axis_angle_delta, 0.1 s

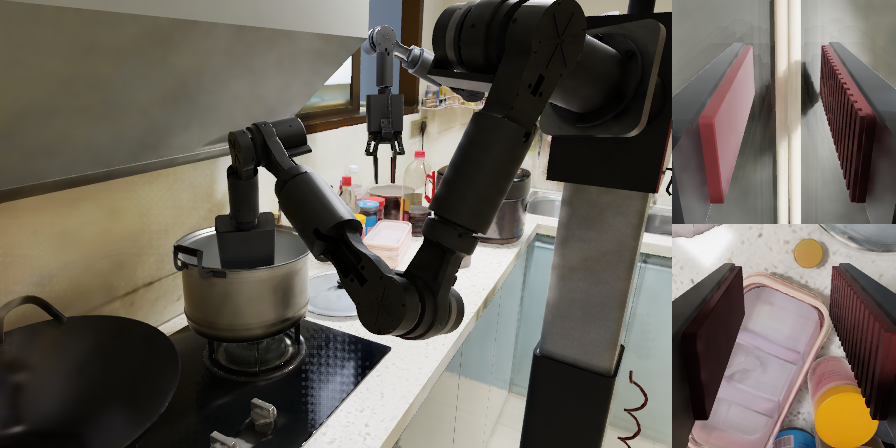R 466 -59 238, -9 10 -99, 76 64 -1, 36. L 452 465 88, 31 -28 -91, -67 -74 0, 28. Camera -176 1043 529, 56 -77 -31, -81 -59 0

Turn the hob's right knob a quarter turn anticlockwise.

right position: 0.0 0.0 0.0; gripper: 3.8
left position: 0.0 0.0 0.0; gripper: 3.0
